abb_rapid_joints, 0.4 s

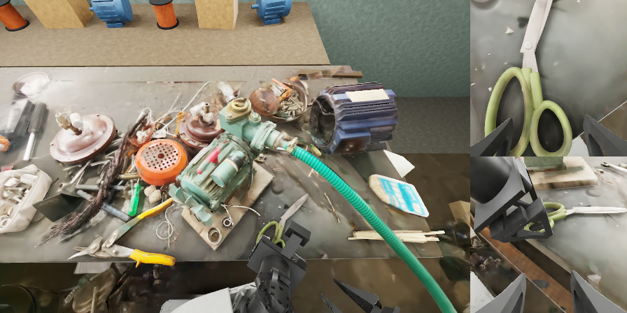R joints 57 -39 -14 120 -23 2 29, 278 -306 69, 67 59 -44, 66 -75 0, 39. L joints 10 9 -65 -101 56 49 -58, 362 -212 23, 49 -29 -82, -54 -84 -3, 63. Camera 321 -110 556, 50 2 -87, 1 -100 -1
T_ROB_R: MoveAbsJ [57.1,-39.0,-14.2,119.8,-22.5,2.5,28.8], vmax, fine, tool0;
T_ROB_R: g_MoveTo 39.4;
T_ROB_L: MoveAbsJ [10.0,9.1,-65.4,-101.4,56.1,49.2,-57.8], vmax, fine, tool0;
T_ROB_L: g_MoveTo 62.5;

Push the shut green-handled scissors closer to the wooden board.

T_ROB_R: g_MoveTo 40.4;
T_ROB_L: MoveAbsJ [9.0,9.0,-64.5,-100.9,54.5,49.4,-56.2], vmax, fine, tool0;
T_ROB_L: g_MoveTo 48.8;
